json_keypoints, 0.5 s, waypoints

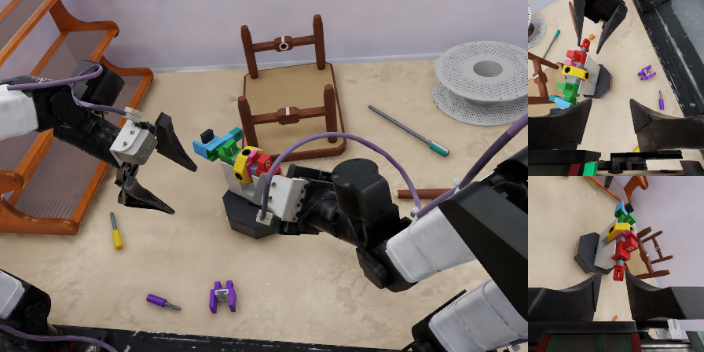R 249 -75 111, 56 80 -22, 67 -29 68, 47. L 224 97 152, -12 -83 -55, -93 29 -23, 77. Camera -250 -196 701, 65 21 -73, 14 -98 -16
{"right": {"points": [181.0, -170.6, 136.8, 226.1, -65.2, 88.0, 271.3, -84.8, 133.6]}, "left": {"points": [238.2, 196.0, 218.1, 178.8, 110.7, 141.0, 268.6, 82.7, 163.4]}}

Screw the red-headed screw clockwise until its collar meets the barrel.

{"right": {"points": [180.6, -173.1, 142.6, 231.1, -67.3, 100.7, 271.7, -88.4, 148.3]}, "left": {"points": [238.4, 195.9, 218.0, 178.7, 110.7, 141.0, 268.9, 82.6, 163.3]}}
